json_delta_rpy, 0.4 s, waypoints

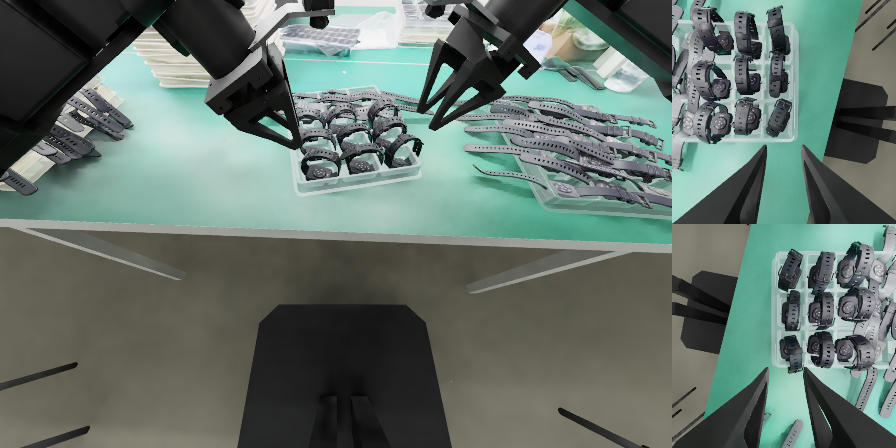R 488 -113 107, -8 41 -91, 98 20 0, 39. L 449 82 105, 8 -41 -91, -98 -19 0, 38. Base. Camera 217 24 263, 49 0 -87, 0 -100 0

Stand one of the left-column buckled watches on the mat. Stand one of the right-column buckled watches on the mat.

{"right": {"position": {"x": 0.2, "y": -0.1, "z": 0.0}, "rotation": {"roll": 0.0, "pitch": -0.1, "yaw": 0.1}}, "left": {"position": {"x": -0.1, "y": 0.0, "z": 0.0}}, "base": {"forward": 20.0, "left": -0.7, "turn_left": 0.0}}
